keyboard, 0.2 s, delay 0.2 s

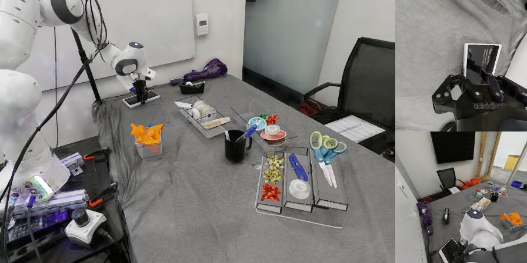R -372 597 1212, -18 96 23, -58 -29 76, 50. Camera 618, -4 57 82, 100 7 0

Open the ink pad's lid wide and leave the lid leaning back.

> a4 w5 e1 x1
